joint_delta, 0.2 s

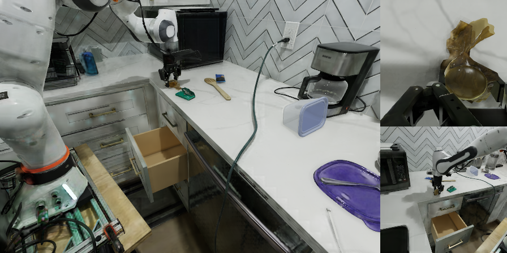R joints -5 26 25 -101 -12 125 -69, 623 193 16, -1 0 -100, -100 -6 1, 56. Camera 37 -609 404, 55 62 -56, 74 -67 -1

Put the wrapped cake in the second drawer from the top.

R501498500504502494500499
